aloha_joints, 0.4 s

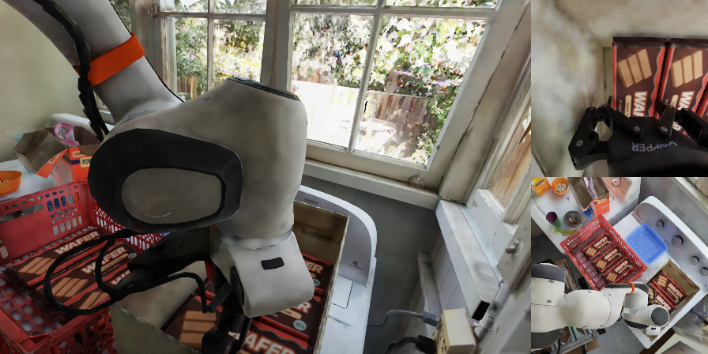R joints -22 5 -7 -142 2 149 39, 415 -230 122, 0 0 -100, 94 34 0, 88. Camera 240 -392 482, 70 60 -38, 68 -73 11
[-0.378, 0.090, -0.125, -2.484, 0.037, 2.592, 0.677, 1.00]

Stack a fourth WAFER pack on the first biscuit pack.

[-0.355, -0.095, -0.117, -2.450, -0.008, 2.373, 0.647, 1.00]
